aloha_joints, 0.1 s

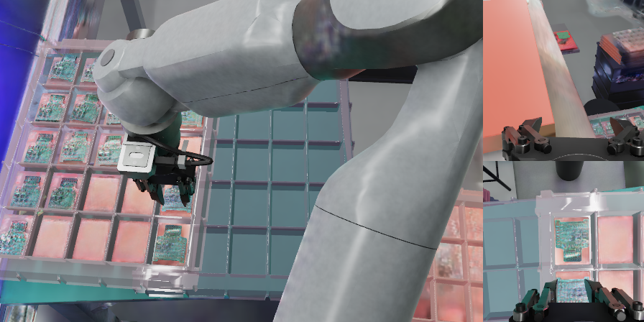R joints 60 69 -106 108 16 14 -53, 377 -58 101, -4 0 -100, 9 100 -1, 37. L joints 35 75 -7 -115 -135 26 33, 416 321 545, 77 -25 -59, -29 -96 2, 89. Camera 7 -195 902, 48 3 -87, 0 -100 -3
[0.605, 1.302, -0.131, -2.008, -2.363, 0.449, 0.585, 1.00, 1.054, 1.208, -1.854, 1.885, 0.273, 0.243, -0.932, 0.41]

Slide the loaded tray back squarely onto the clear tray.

[0.605, 1.302, -0.131, -2.008, -2.363, 0.449, 0.585, 1.00, 1.030, 1.191, -1.914, 1.873, 0.050, 0.097, -0.854, 0.42]
